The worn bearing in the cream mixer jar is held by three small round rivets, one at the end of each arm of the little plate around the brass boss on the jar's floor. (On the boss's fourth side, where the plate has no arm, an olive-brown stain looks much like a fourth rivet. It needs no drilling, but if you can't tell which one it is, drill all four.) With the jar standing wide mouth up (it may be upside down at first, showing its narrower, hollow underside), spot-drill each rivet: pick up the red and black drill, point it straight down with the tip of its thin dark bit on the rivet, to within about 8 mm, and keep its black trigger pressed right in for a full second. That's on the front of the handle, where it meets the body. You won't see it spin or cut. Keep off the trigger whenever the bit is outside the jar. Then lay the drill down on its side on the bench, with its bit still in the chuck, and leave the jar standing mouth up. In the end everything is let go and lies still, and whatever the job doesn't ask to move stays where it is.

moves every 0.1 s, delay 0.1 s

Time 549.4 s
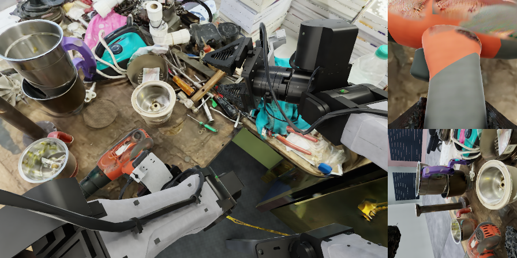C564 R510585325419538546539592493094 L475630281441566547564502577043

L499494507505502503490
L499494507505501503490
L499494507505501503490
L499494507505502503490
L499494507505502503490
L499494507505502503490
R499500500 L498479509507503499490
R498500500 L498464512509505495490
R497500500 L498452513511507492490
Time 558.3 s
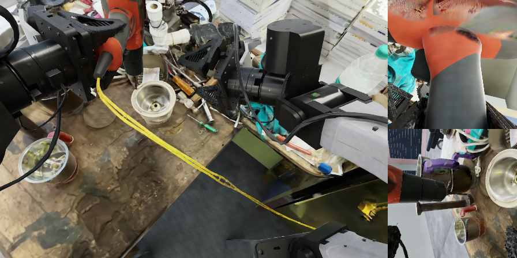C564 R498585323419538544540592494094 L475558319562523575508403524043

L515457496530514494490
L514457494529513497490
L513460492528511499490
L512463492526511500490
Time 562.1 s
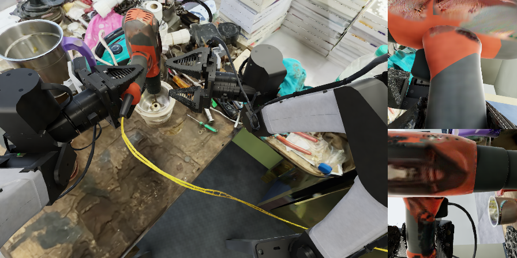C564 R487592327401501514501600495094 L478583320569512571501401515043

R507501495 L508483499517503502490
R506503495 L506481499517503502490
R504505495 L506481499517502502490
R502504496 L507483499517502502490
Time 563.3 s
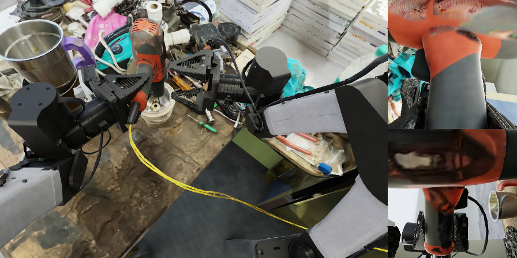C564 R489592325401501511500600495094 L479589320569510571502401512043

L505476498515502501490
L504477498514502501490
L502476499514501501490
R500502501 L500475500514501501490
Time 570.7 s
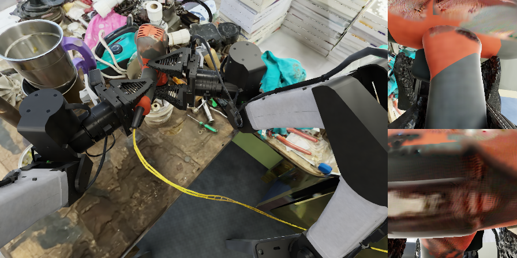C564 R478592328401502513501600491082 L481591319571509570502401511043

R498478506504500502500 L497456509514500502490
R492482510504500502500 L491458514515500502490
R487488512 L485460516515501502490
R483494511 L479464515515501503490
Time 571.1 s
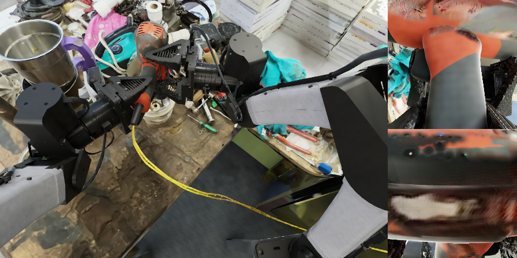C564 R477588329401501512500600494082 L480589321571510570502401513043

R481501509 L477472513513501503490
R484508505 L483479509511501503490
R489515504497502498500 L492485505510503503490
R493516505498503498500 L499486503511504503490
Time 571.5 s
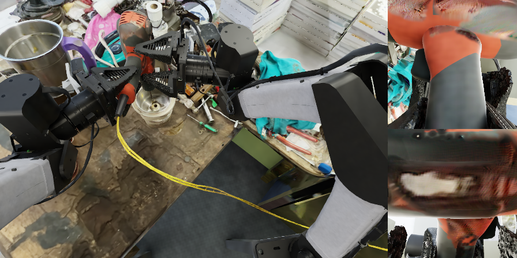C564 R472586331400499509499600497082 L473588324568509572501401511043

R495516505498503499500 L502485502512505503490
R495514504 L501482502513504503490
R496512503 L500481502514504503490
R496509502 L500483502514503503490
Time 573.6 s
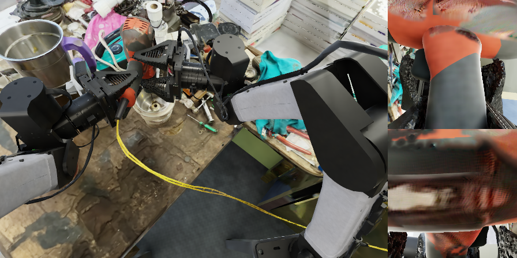C564 R470592332401500512500600495082 L473591324571509569503400509043

R500501499500499499460 L500484501509500501490
R500501499500499499468 L500484501509500501490
R500501499499499499481 L500484501509500501490
R500501499499499499481 L500484501509500501490
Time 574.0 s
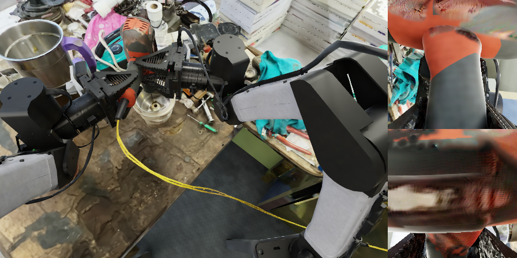C564 R470591332401500512499600495050 L473591324572508569503400509043

R500501499499500499481 L500484501509500501490
L500484501509500501490
L500484501509500501490
L500484501509500501490
L500484501509500501490
L500484501509500501490
L500484501509500501490
L500484501509500501490
L500484501509500501490
L500484501509500501490
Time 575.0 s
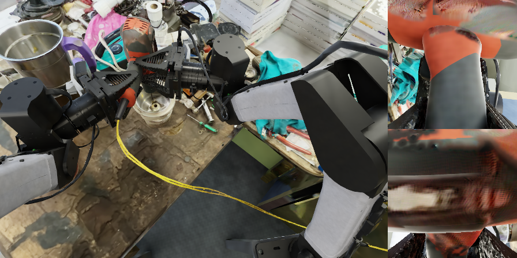C564 R471591332401500512500600495050 L473591324572508569503400509043

L500484501509499502490
L499484501510499502490
L500485501510499502490
L499485501510499502490
L499485501509499502490
L499485501509499502490
L499485501509499502490
L500485501509500502490
L500485501509500502490
R500501500500500500533 L499485501509499502490
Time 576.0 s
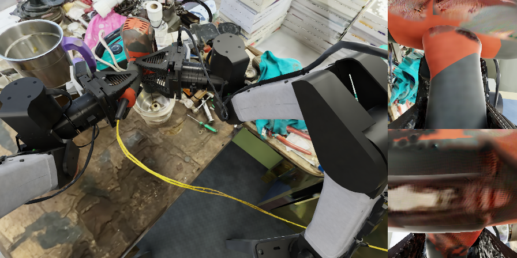C564 R471591332401501512500600495050 L473591324572508569503400509043

R500501500500500500533 L499485501509499502490
R500499500501499501523 L499485501509499502490
R500490503504500503500 L499485501509500501490
R500489503505500503500 L500486501509500501490
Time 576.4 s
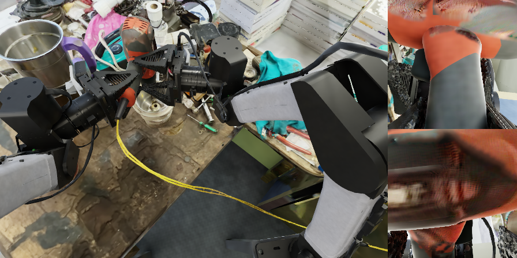C564 R471595331401504512503600491081 L473591324571508570503400509043

R500490503504500503500 L500486500509500501490
R500485503504500503500 L500479500509500501490
R500481503504500503500 L500472500509500501490
R500478503503500503500 L500468501508500501490
R500474503503500502500 L500466502508500501490
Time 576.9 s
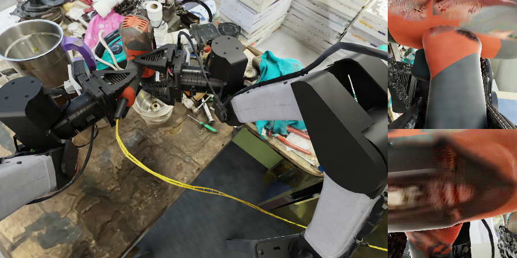C564 R470594331401503512502600492081 L473590324571508570503400509043

R498476502 L498470503508501501490
R496478502 L495473504509501501490
R493481496 L491476500508501501490
R490483490 L489479494508501501490
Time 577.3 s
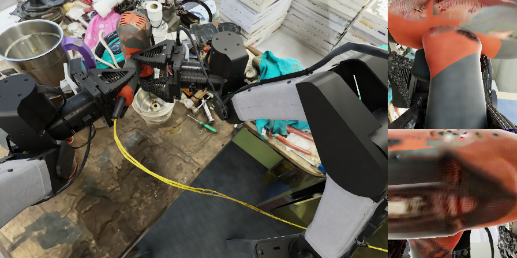C564 R470591331401502511501600493081 L473587322570509571503400509043

R492485483 L491480487508502502490
R497489481 L496483483508503502490
R502494486 L501489483507504502490
R503502492 L503498488505504501490
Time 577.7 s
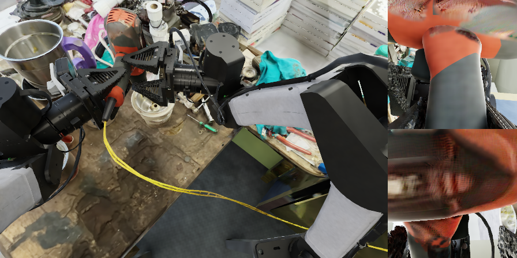C564 R467588326400501509501600495082 L469584319569507572504400507043

R503506497500503500500 L503502493505504501490
R502507499500503501500 L502503495505503501490
R502504499501503501500 L502499497506503501490
R501504500 L501498500508503501490
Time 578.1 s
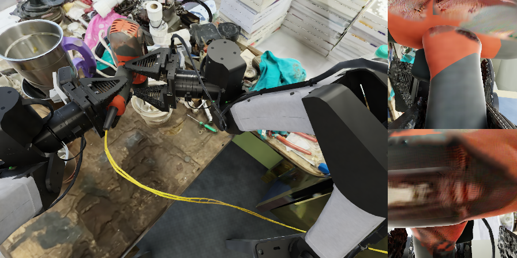C564 R468590324401502510501600494082 L470587317570509571504401509043

R500506501 L500498501509503501490
R500507501 L500500502509503501490
R500509501 L500503502507503501490
R500509501 L500503503505502501490
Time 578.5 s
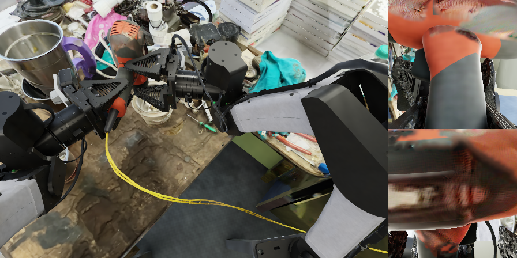C564 R468589324401501510500600496082 L470587316570507571504400507043

R500510502 L500502502505502500490
R500510502 L500501503505502500490
R500509502 L499501503505502500490
R500509501 L499501503504502500490
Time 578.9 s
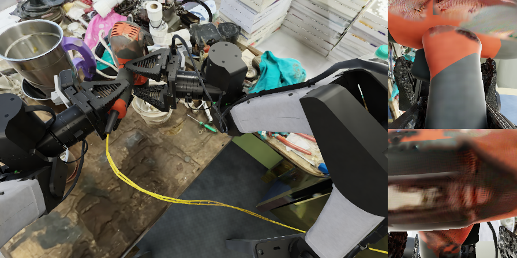C564 R468590324401500511500600496082 L470588316570507571504400506043

R500508501 L499499502504502500490
R500504501 L499494501506501501490
L500489501507501501490
L501487501508501501490
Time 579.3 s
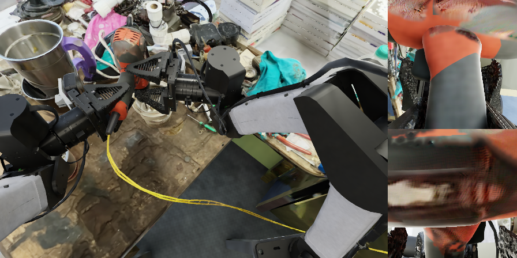C564 R468592324401501512501600495082 L470591316571509570503400509043

L501487501508501501490
L500487501508500502490
L500487501508500502490
L500487501508500502490
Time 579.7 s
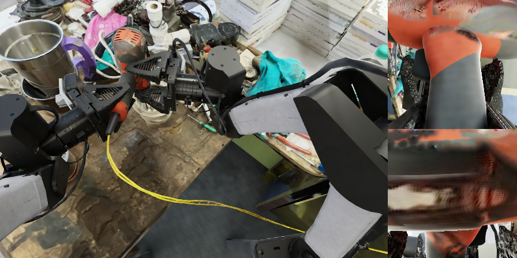C564 R468592324401501512501600495082 L470591316571509570503400509043

L500487501508500502490
R500500500499499500460 L500487502508500502490
R500500500500499500460 L500487502508500502490
R500500499500499500468 L500487501508500502490
R500501499500499500481 L500487502508500501490
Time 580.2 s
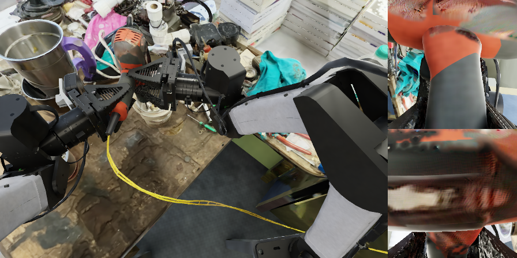C564 R468591324401501512500600495049 L470591316571509569503400509043

R500501499500499500482 L499487502508500501490
R500501500500499500482 L499487502508500501490
L500487502508500501490
L500487502508500501490
L499487502508500501490
L499487502508500501490
L500487501508500501490
L500486501508500501490
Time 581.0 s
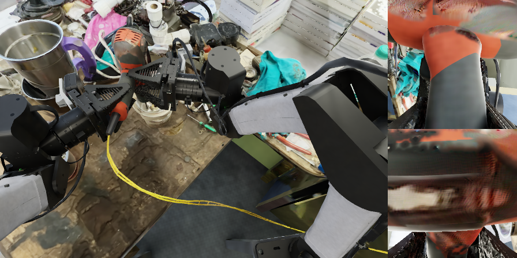C564 R468591324401500512500600495049 L470591316571509569504400509043

L500486501508500501490
L499486501508500501490
L500486501508500501490
L500486501508500501490
L500486501508500501490
L500486501508500501490
L500487501508500501490
L500487501508500501490
L500486501508500501490
L500486501508500501490
L500486501508500502490
L500486501508500502490
R502502499499500499536 L500487501508500502490
R504503499499500499536 L500487501508500502490
R516500497500500500524 L500487501508500502490
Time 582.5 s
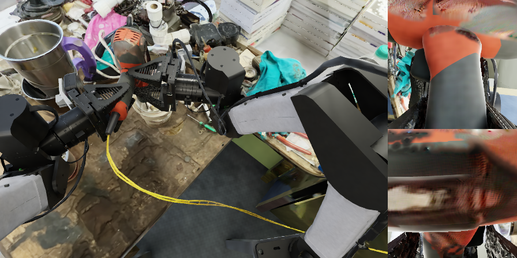C564 R468593324401501512500600494072 L470591316571508570502400510043

R529497495 L500488501509500504490
R540497495 L503473502510500504490
R544488495503501502500 L506459503510500504490
R541476493507500504500 L507446504510499503490
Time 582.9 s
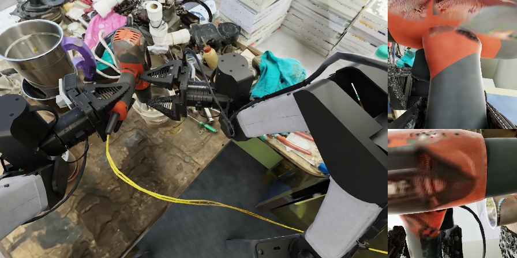C564 R476599324401505512504599488084 L470591316571509569501401511043

R538470490509499505500 L509434505512499504490
R538472489508499504500 L508428506513498504490
R538477489507499504500 L506429506512497503490
R528479490507499503500 L502446506510496503490
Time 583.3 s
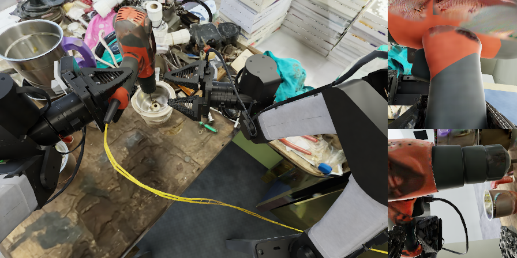C564 R488597323401504513503599489084 L474578316574507567502400508043

R529475490506499503500 L500459503507492506490
R534469490506499503500 L498468501504489510490
R536467491506499502500 L497471500503488512490
R528472492506499502500 L496470498505487517490
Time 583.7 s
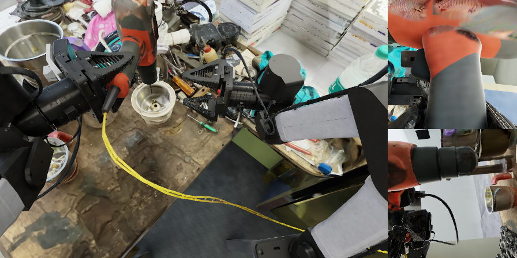C564 R497594323401502513501600491084 L476570315572511568504401511043

R517481490504499501500 L495468496506486521490
R508490489 L495470493506485524490
R506491491 L495471490506485525490
R505489493 L494478489506485525490
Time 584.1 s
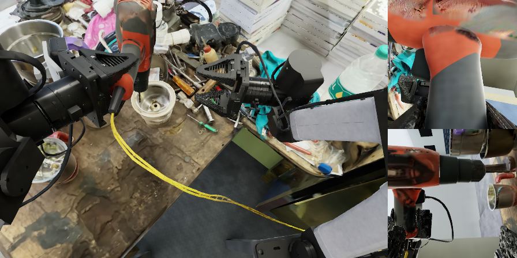C564 R502590322401501511500600494084 L477569312563527573518404520043

R505489494 L492483489505484525490
R505489495 L491488490504484524490
R505489495 L490489491503483524490
R504491497 L488490492503483524490
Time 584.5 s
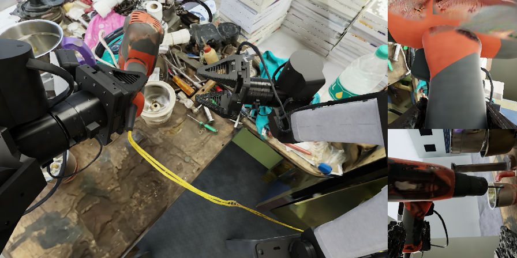C564 R503589321401501511500600494084 L480574305550546573536412531043

R502495499 L486488492504483525490
L483489492504482525490
R500503501 L480490493504481525490
L476492493503480525490
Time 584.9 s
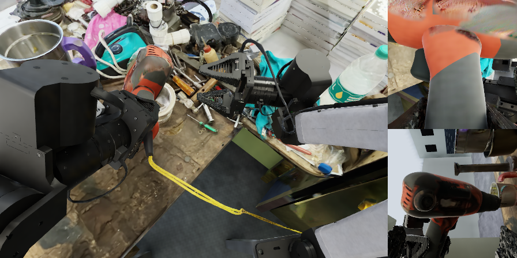C564 R503587320401500511500600496084 L483582297534564568554427541043

L472496494501479526490
L468501495500477528490
L465507496499476530490
L462512496500475533490
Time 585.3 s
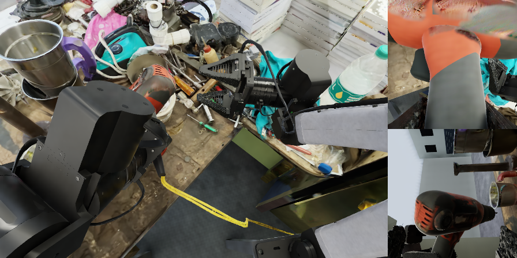C564 R503587320401500511500600495084 L484585291519574565565441548043

L458513495501475536490
L455513497503475539490
L453512499506475541490
L452510500508476544490
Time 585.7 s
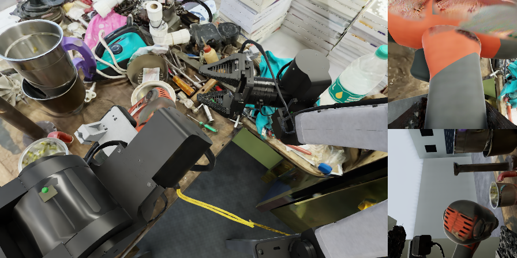C564 R503587320401500511500600495084 L486595286501581558570458558043

L450509499508478546490
L449512499509481546490
L446515499509484546490
L443505500510487544490
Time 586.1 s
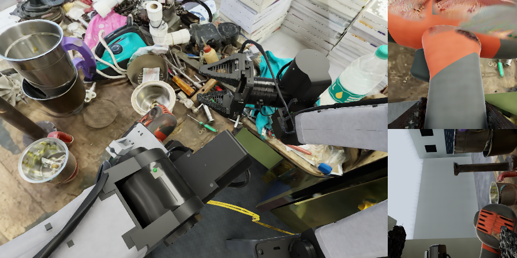C564 R503587320401500511500600495084 L489606284482584551567472569043

L440508501510490544490
L439512501510493545490
L437518499509495546490
L435512497508497546490
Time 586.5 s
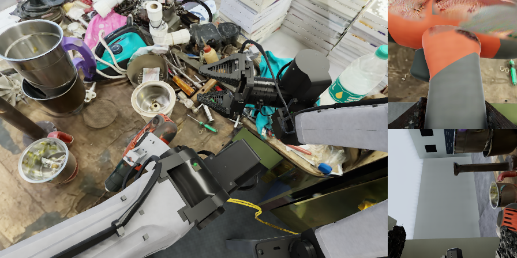C564 R503587320401500511500600495084 L491616285475584549561475575043

L434507495507499546490
L433500496507500546490
L433499495507500546490
L431498494506501547490
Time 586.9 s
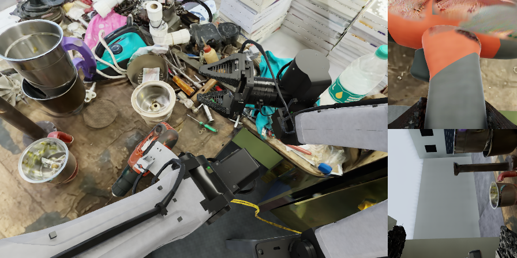C564 R503587320401500511500600495084 L492625285472584547559477577043

L429494493506501548490
L428487493506502548490
L427481493506502547490
L426477492506503547490
